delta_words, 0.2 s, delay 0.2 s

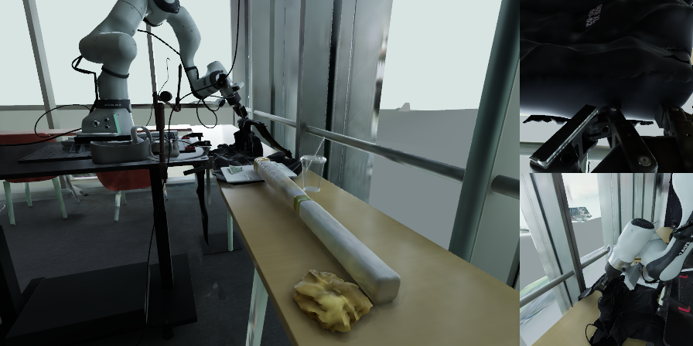R -77 161 1611, 48 86 18, -36 1 93, 37. Camera 372, 0 28 96, 100 0 0

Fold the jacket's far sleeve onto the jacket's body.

R left 26 down 1 near 11 tipnear 1 cw 1 tipleft 3 close 37
